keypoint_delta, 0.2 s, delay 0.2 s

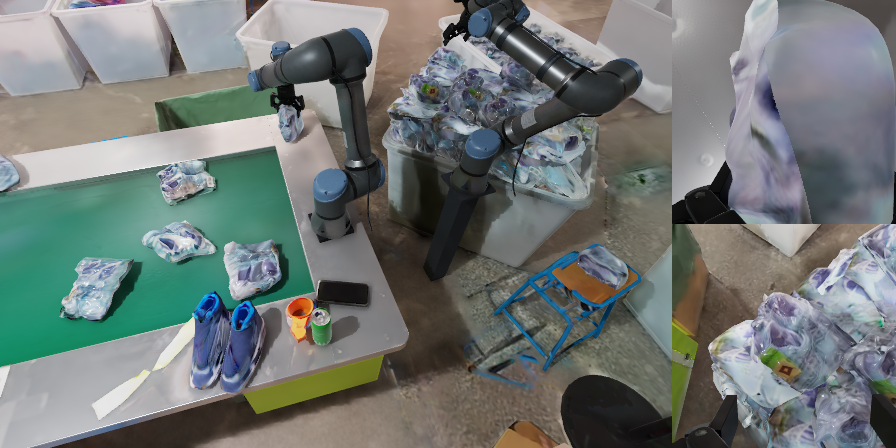R 467 694 1495, -17 88 44, 93 -1 38, 87. L -213 1005 1454, 0 100 0, 98 0 -20, 87. Camera 1112, 0 77 63, 100 0 0

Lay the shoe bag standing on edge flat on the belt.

R500500500496500498504500502 L502498511462501507539500492
